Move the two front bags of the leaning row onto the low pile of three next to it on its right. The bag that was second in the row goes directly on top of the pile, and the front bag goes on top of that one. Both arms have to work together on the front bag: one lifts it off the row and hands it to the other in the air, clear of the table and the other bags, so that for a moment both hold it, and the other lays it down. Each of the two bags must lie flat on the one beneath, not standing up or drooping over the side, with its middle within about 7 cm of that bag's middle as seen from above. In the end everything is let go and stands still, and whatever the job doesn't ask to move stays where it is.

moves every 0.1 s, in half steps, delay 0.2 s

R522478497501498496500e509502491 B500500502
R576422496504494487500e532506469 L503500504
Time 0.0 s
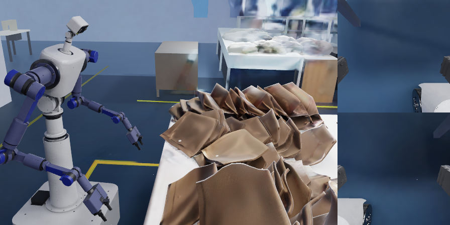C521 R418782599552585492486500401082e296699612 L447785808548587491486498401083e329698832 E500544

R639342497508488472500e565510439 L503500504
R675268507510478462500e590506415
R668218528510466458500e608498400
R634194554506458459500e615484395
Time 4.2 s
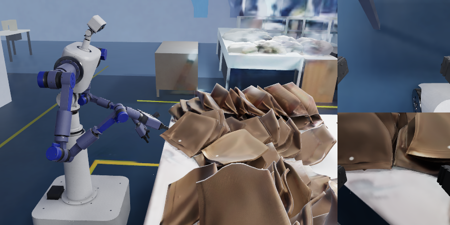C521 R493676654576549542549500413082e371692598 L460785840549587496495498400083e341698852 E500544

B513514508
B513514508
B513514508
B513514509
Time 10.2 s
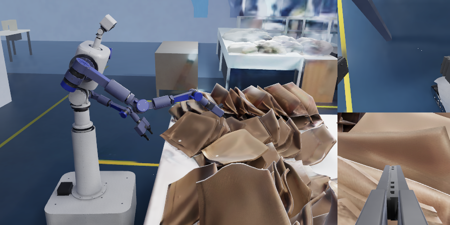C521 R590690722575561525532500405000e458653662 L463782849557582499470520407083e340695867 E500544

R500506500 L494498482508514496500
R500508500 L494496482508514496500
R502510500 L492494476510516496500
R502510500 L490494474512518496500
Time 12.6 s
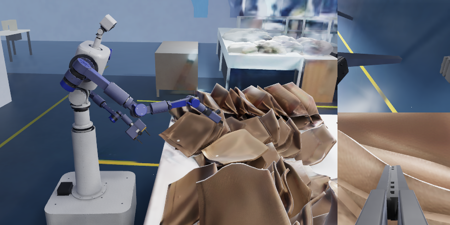C521 R586701724575560526533500405000e454659662 L456775820568572488430560461083e335692871 E500544

R490510502 L494496482508514496500
R490508500 L494496482506512496500
R486510502 L494494478510514494500
R482514502 L492492474510516492500
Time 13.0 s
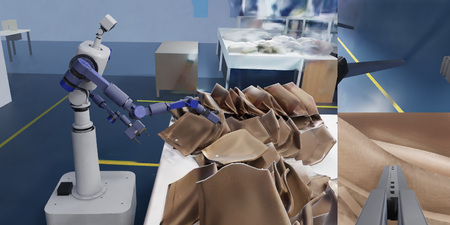C521 R583702724576560526533500405000e453661661 L454774815569571485428564473083e336692872 E500544

R488510500 L494496482506512496500
R488510500 L494496482506510494500
R484512502 L494492478506510490500
R482514502 L492492474506510490500
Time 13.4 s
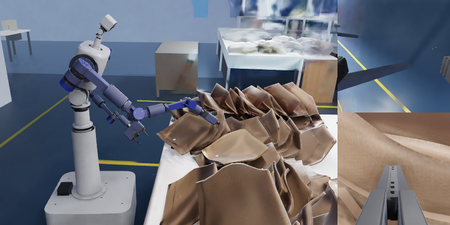C521 R581704725576560526533500405000e451664660 L454772811570569483429569484083e336692872 E500544

R488510500 L494494480504508494500
R488510500 L494492480502506492500
R484512502 L492490478500506488500
R482514502 L490490474502508486500
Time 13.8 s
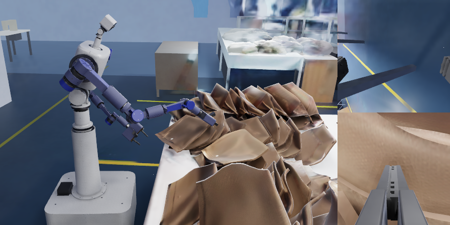C521 R578705725576560526533500405000e449666658 L453771807574565481433574491083e334691871 E500544

R488510500 L494492482502506490500
R488510500 L494492480500504490500
R486512500 L492490476500504488500
R484514502 L490490474502506486500
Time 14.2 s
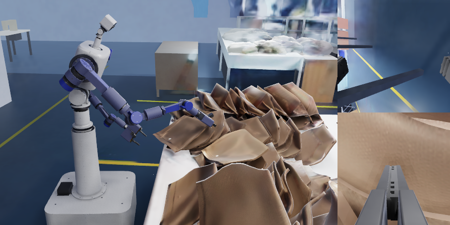C521 R575707725576560526533500405000e448669657 L451769802578558478439579494083e333691869 E500544

R486510500 L494492482502504490500
R486510500 L496492484502504490500
R486512500 L494490478500504486500
R484514502 L492488474502506484500
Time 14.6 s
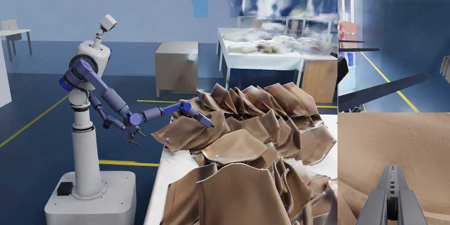C521 R572709726576560526533500405000e446671657 L449767797582552475446584495083e333691870 E500544

R486510502 L494490482502506488500
R486510500 L496490482500504490500
R484512500 L494490478500504488500
R484514502 L492488474502506486500
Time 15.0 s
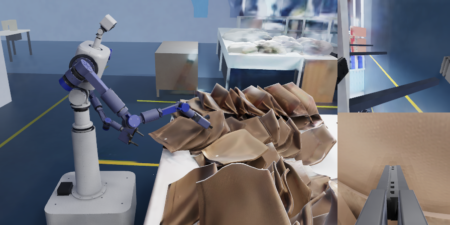C521 R570711726576560526533500405000e444673656 L448764793586544473454589497083e337692873 E500544

R488510502 L496492482502504488500
R488510500 L496492482500504488500
R484512500 L494488478500506486500
R482514502 L494488476500506486500
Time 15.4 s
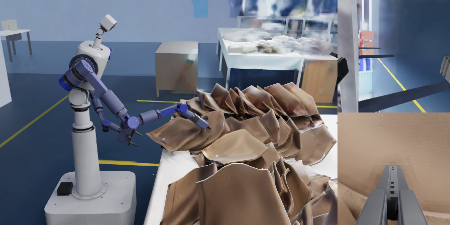C521 R567712727576560526533500405000e442675655 L447762788588536470462592498083e340693873 E500544

R486510502 L496492482500504490500
R486510500 L494490482502504490500
R486512500 L492488476500504486500
R484514500 L492488474500504484500
